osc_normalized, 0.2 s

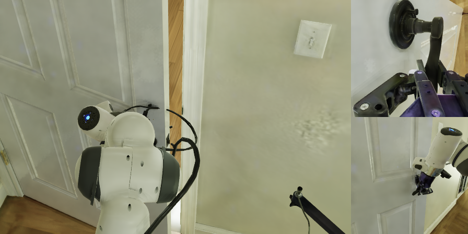R 666 148 95, 46 -14 -88, -85 21 -48, 21. Camera -355 -215 1538, 62 12 -77, 19 -98 0

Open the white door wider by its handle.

[0.244, -0.051, -0.001, -0.005, -0.004, 0.088, 1.00]
